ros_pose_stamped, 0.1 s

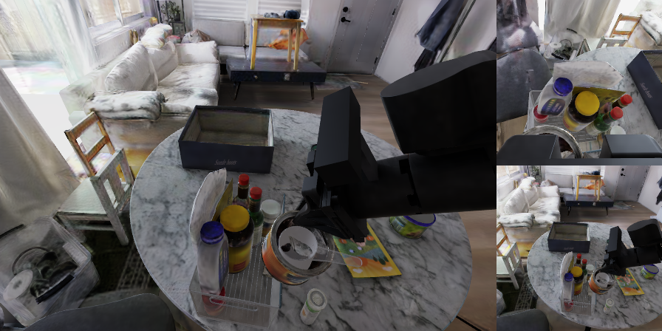R 543 200 257, 71 33 -62, 57 -79 23, 9. Camera 439 399 516, 59 -51 -63, -62 -78 6
pose: {position: {x: 0.5433, y: 0.2000, z: 0.2571}, orientation: {x: -0.838, y: -0.324, z: -0.438, w: 0.030}}
gripper: {position: 0.0088}

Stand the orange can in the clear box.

pose: {position: {x: 0.5709, y: 0.2173, z: 0.2300}, orientation: {x: -0.839, y: -0.302, z: -0.452, w: 0.012}}
gripper: {position: 0.0000}
